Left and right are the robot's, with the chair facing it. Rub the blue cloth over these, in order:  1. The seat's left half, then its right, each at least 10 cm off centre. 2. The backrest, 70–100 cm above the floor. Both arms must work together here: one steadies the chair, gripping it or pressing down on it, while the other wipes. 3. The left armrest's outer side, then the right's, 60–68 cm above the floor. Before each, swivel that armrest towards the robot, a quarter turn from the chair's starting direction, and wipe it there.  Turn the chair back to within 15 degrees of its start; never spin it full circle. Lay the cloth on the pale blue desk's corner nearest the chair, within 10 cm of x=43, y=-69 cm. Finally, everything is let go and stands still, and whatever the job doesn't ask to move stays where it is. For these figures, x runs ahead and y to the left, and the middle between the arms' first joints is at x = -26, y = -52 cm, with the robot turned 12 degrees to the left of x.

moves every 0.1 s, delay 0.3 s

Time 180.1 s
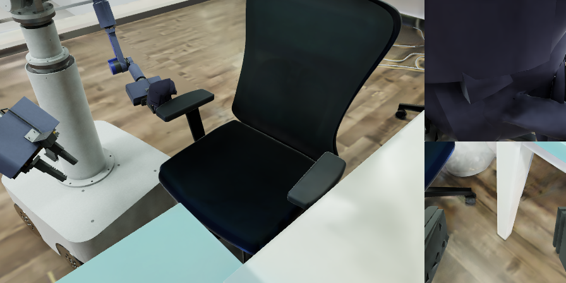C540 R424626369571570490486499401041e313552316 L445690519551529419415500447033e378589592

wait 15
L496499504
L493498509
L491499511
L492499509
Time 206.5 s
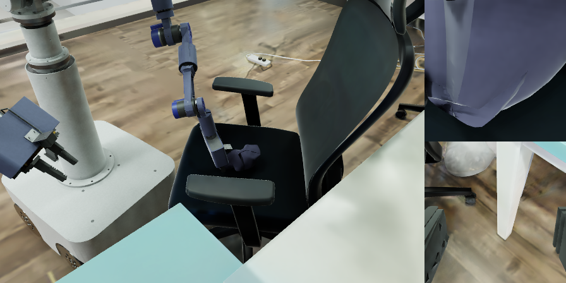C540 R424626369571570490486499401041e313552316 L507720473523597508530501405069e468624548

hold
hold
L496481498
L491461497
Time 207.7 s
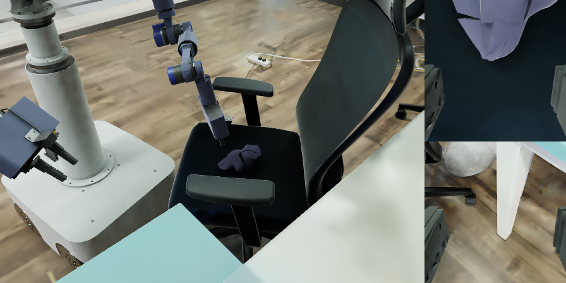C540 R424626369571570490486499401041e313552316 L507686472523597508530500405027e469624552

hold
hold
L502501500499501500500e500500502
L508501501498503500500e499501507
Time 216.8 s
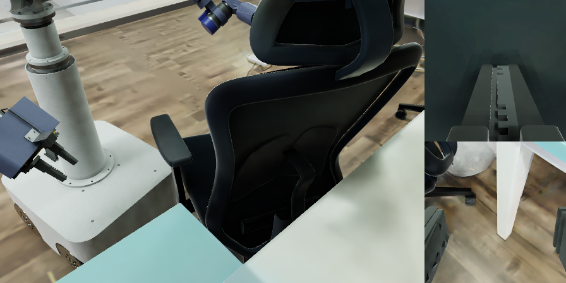C540 R424626369571570490486499401041e313552316 L590644441536558427410501456000e510606563

L491499488500503500500
L491499488500503500500
L491500488500504500500
L493500491499503500500
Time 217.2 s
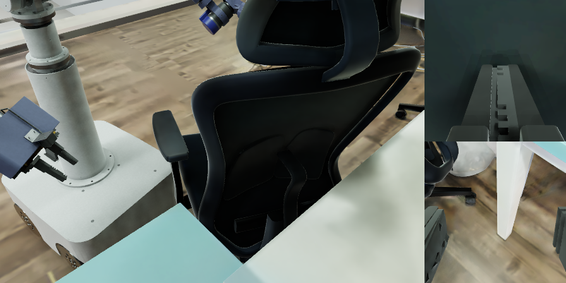C540 R424626369571570490486499401041e313552316 L586644435532558425408501462000e511605561

L493500492499503500500
L491500491500503500500
L490499490500503500500
L489500490500504500500
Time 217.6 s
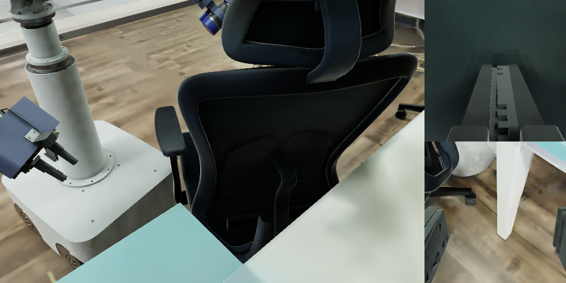C540 R424626369571570490486499401041e313552316 L583644432528558423406501466000e511605559

L489500490500504501500
L490500490500504501500
L490499489500504500500
L492499492
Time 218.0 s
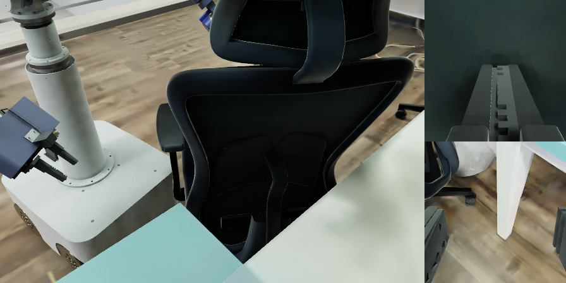C540 R424626369571570490486499401041e313552316 L579644428524558422404501471000e512604557

L491500493500502500500
L489500492500503500500
L489500492500504500500
L488500492500504500500
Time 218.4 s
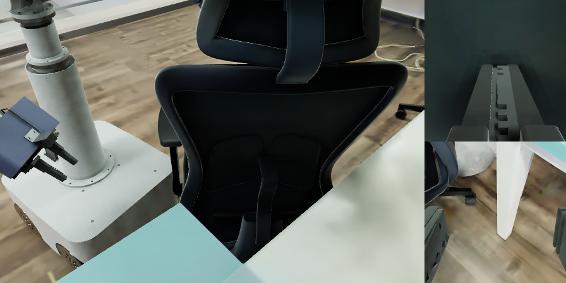C540 R424626369571570490486499401041e313552316 L575644424520558421403501477000e512604554

L488500492500504500500
L488500492500504500500
L487500492500503501500
L491500494500502501500
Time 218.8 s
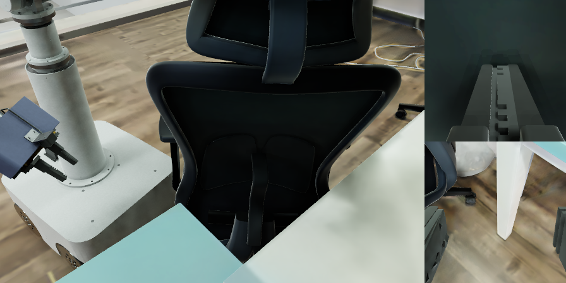C540 R424626369571570490486499401041e313552316 L570644421516558420402502482000e512604552

L491499494499503500500
L488500494499504500500
L487500494500504500500
L487500494500503500500
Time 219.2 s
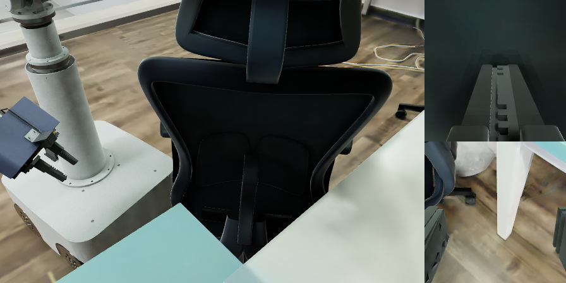C540 R424626369571570490486499401041e313552316 L566644418511558419401501487000e511604551

L486500493500503500500
L487500493500504500500
L486500493500504500500
L489499495
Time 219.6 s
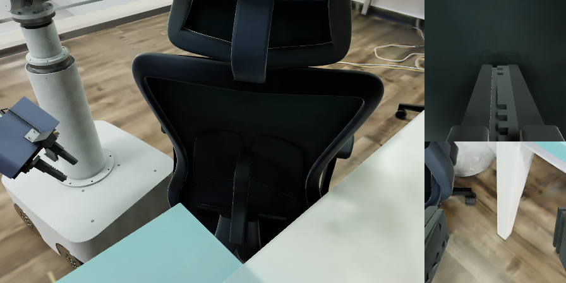C540 R424626369571570490486499401041e313552316 L561644415507558419400502492000e511604549

L490499496500502501500
L488500496500504501500
L486500496500504500500
L485500496500504500500
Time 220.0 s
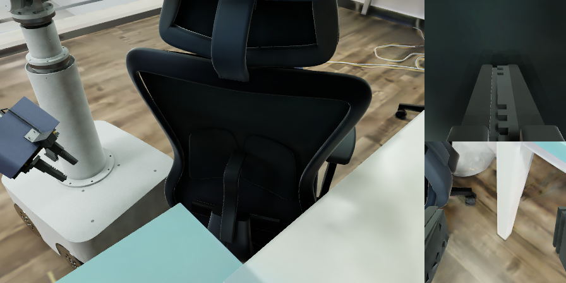C540 R424626369571570490486499401041e313552316 L556644413504558419400502497000e510604548

L485500496500504500500
L486500496500503501500
L486500496500503501500
L489499496500503500500
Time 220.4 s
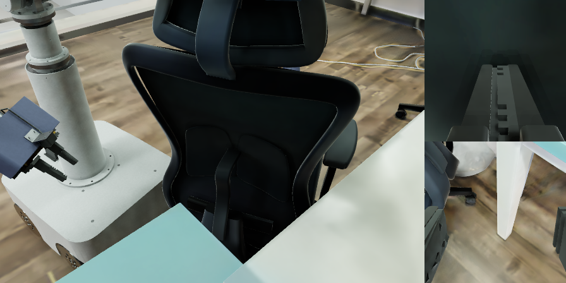C540 R424626369571570490486499401041e313552316 L551644412499558419400502502000e510604547

L490500498500503500500
L490500498
L490500499500502500500
L490500499500503500500
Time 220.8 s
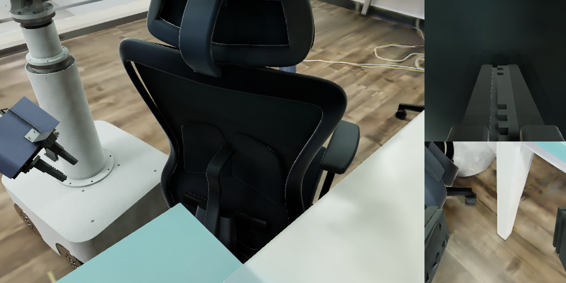C540 R424626369571570490486499401041e313552316 L546644410495558419400501507000e509604547

L492500499
L493500499499502501500
L493500499
L494500499500501500500
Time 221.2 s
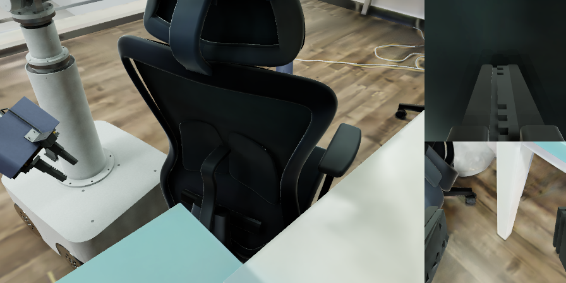C540 R424626369571570490486499401041e313552316 L542644410493558419401502510000e508605547

L494500499
L495500499500501500500
L495500499
L495500499500501500500
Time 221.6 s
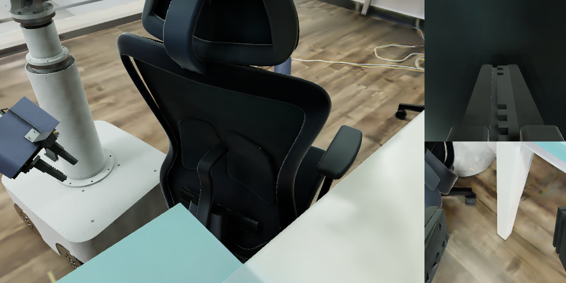C540 R424626369571570490486499401041e313552316 L540644410491558419401502512000e508605547

L496500499
L496500499500502501500
L495500499
L495499499
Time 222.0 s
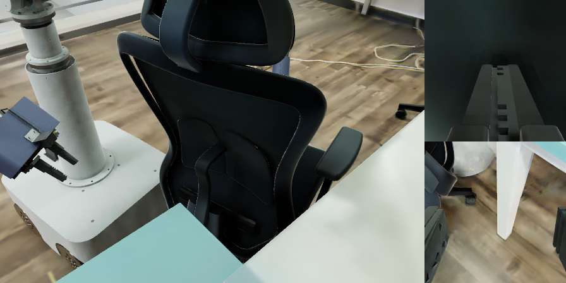C540 R424626369571570490486499401041e313552316 L538644409490558419401502514000e508606547

L496500499
L495500499500501500500
L495500499
L495500499
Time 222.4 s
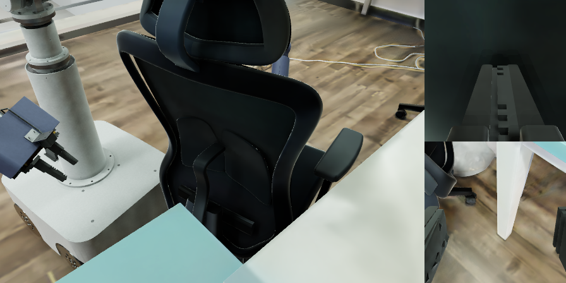C540 R424626369571570490486499401041e313552316 L537644409488558419401501515000e508606546

L496500499500501500500
L497500500
hold
hold
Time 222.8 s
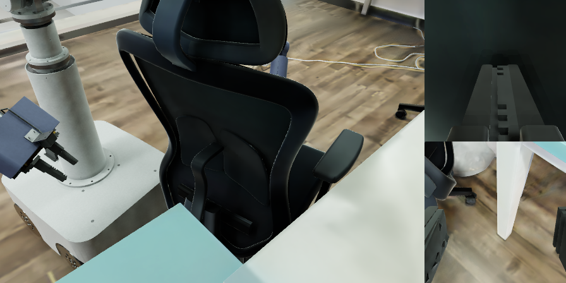C540 R424626369571570490486499401041e313552316 L535644409487558420401502517000e507606547

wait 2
L493500501500502500500
L488500502500503500500
L486500502500503501500
L491500502
L491500502500502500500
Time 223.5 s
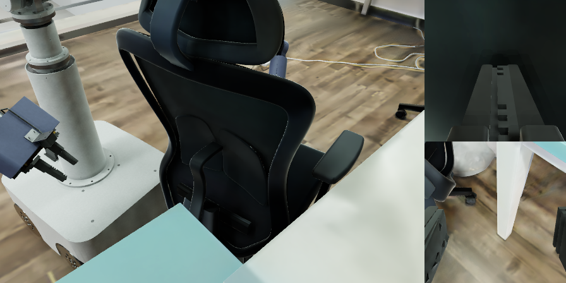C540 R424626369571570490486499401041e313552316 L534644409486558420402502518000e507606547

L487500502500503500500
L485501503500503500500
L487501502500503500500
L487501502500503500500
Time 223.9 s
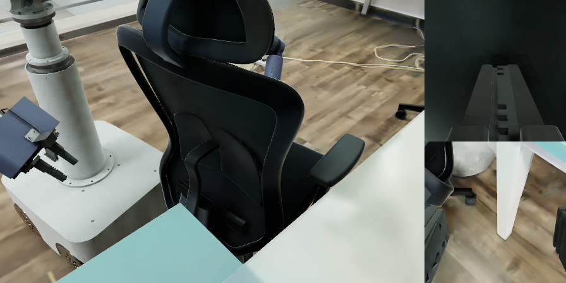C540 R424626369571570490486499401041e313552316 L529644410483558420402501522000e506607548

L486500503500503500500
L485501504500503500500
L489501503
L498500506500501500540
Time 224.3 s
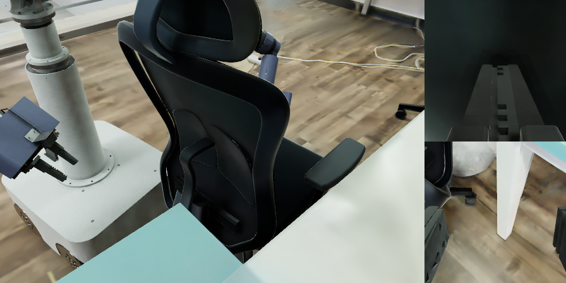C540 R424626369571570490486499401041e313552316 L523644411480557421403501526000e505608549

L504499510500501500540
L506499512501501500530
L507499513500500500514
L507498512
